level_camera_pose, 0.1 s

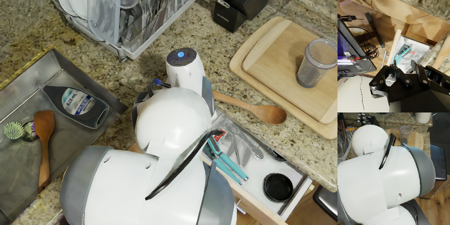R 99 986 435, 21 97 -11, 40 1 92, 55. Camera 1199, 0 89 45, 100 0 0
R525746359521597489540501592055

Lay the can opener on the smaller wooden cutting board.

R530752361517597483561503579049
